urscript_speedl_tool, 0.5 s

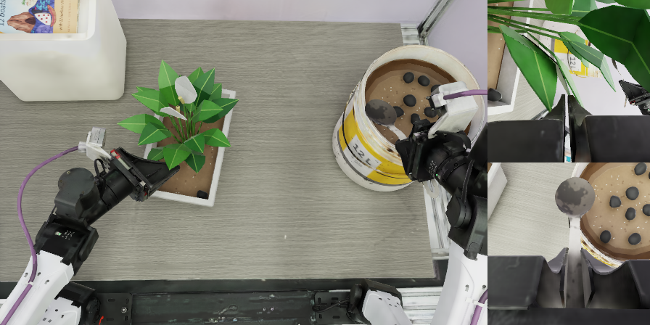R 311 701 269, -22 57 79, 97 2 26, 15. L -108 828 263, 68 23 70, 22 -97 11, 0. Camera 1054, 4 95 31, 100 -4 0

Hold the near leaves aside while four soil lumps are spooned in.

speedl(in_tool([0.019, 0.126, 0.030, -0.18, 0.08, 0.69]), a=5) # right
rq_move(255) # right
speedl(in_tool([0.000, 0.000, 0.000, 0.00, 0.00, 0.00]), a=5) # left
rq_move(255) # left
